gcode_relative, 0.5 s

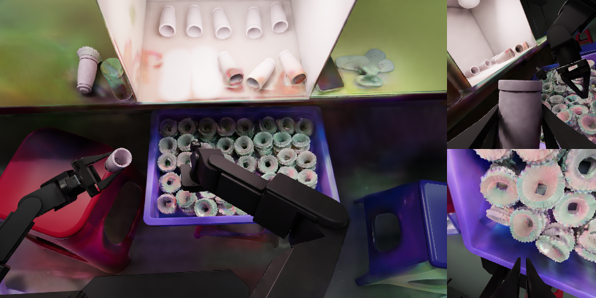R 393 -125 -132, -13 29 -95, 8 -95 -31, 6. L 436 65 -13, 45 -89 12, -79 -45 -41, 46. Camera 107 -176 750, 42 -5 -91, -5 -100 3

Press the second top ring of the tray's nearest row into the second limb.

T1 G91 G1 X3.2 Y-1.0 Z-18.8 A-8.5 B1.9 C-2.9 S25.0
T2 G91 G1 X0.0 Y0.0 Z0.0 A0.0 B0.0 C0.0 S1.2
